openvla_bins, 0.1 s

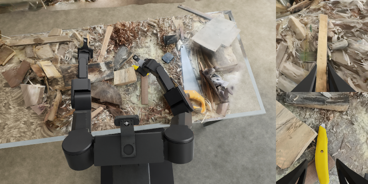R 25 -156 1320, -30 0 95, 60 -78 19, 53. L -367 -304 1403, -13 -48 87, 98 7 18, 19. Camera 1292, -1 -29 -96

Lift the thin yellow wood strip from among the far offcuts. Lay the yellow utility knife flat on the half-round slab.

128 128 128 128 128 128 138 128 128 128 128 128 128 0
